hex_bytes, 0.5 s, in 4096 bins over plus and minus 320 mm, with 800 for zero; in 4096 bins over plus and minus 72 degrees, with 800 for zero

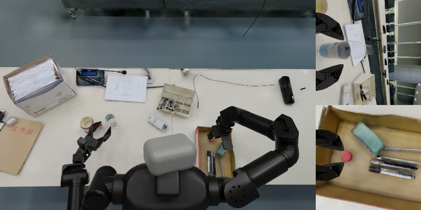R 381 1256 295, 1 100 -8, -99 0 -14, 29. L -294 1154 347, 43 25 87, 89 1 -45, 64. Camera 1311, 2 92 38, 100 -2 0

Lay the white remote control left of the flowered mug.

800800800800800800B0C66397E7A17677C285150A
